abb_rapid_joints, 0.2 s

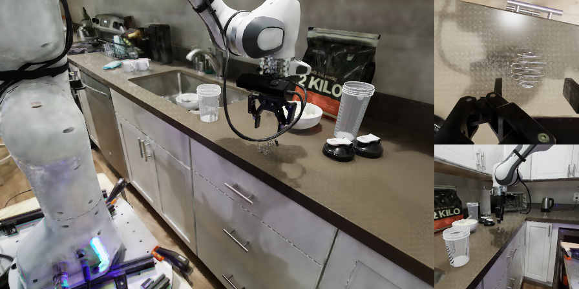R joints -5 5 -4 -129 1 135 -20, 529 -76 88, 0 1 -100, -20 98 1, 71. Camera -27 -492 435, 56 66 -51, 76 -65 0
MoveAbsJ [-4.6,5.3,-3.8,-128.7,1.4,135.1,-19.8], vmax, fine, tool0;
g_MoveTo 71.4;

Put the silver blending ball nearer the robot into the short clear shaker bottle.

MoveAbsJ [-4.5,6.9,-3.7,-129.6,1.5,137.6,-19.7], vmax, fine, tool0;
g_MoveTo 71.5;
